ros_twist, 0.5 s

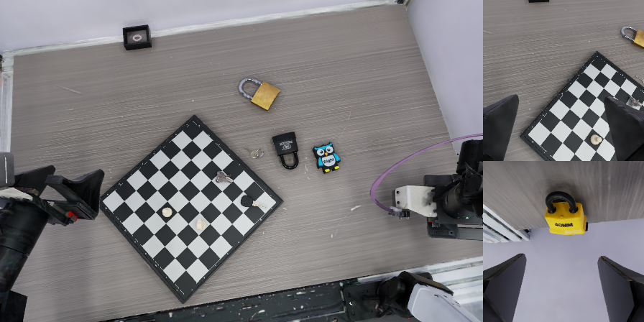R 150 -482 81, -8 -33 -94, 97 -22 0, 75. L 317 257 246, 90 -30 -32, -26 -95 17, 87. Camera 152 0 755, 26 -4 -96, -16 -99 0

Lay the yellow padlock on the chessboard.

right_twist: {linear: {x: 0.000, y: 0.000, z: 0.000}, angular: {x: 0.01, y: 0.00, z: 0.00}}
right_gripper: {position: 0.076}
left_twist: {linear: {x: 0.000, y: 0.000, z: 0.000}, angular: {x: 0.00, y: 0.00, z: 0.00}}
left_gripper: {position: 0.087}
